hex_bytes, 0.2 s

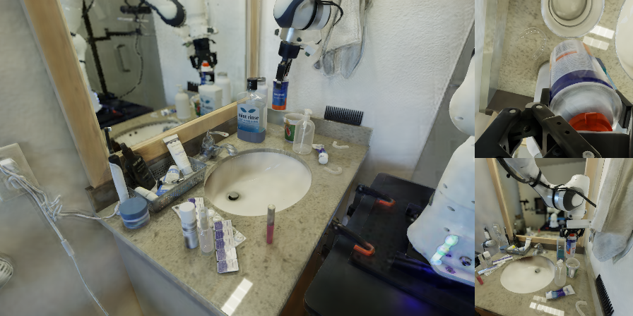R 171 256 1020, -16 98 8, -37 1 -93, 65. Camera 489, -1 50 86, 100 1 0

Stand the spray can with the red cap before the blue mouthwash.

7C57E581E7FA7FE7E1B6E
